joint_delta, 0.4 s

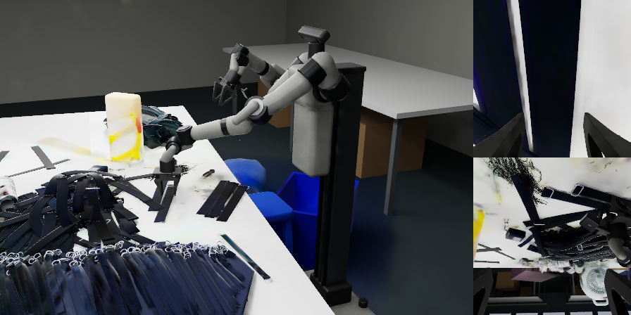R joints 51 77 111 -142 15 -66 -85, 278 -258 318, 57 0 -82, 4 100 3, 89. L joints -47 -18 -44 -34 -51 14 -73, 544 -77 29, 1 1 -100, -92 39 0, 45. Camera 951 1681 823, -34 -88 -34, -93 36 0

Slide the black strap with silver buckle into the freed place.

R501495500496497499503500 L524484546512437486503501
